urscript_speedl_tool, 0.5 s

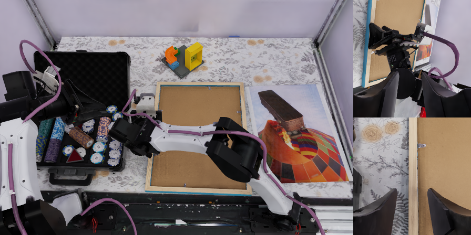R -104 866 489, 8 51 85, 100 -6 -5, 45. L -232 669 431, 66 50 56, 52 -84 14, 33. Camera 929, -2 86 51, 100 2 0

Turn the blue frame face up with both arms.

speedl(in_tool([-0.043, 0.002, 0.026, 0.00, 0.00, 0.00]), a=5) # right
rq_move(120) # right
speedl(in_tool([0.000, -0.001, 0.000, 0.01, 0.01, -0.01]), a=5) # left
rq_move(155) # left
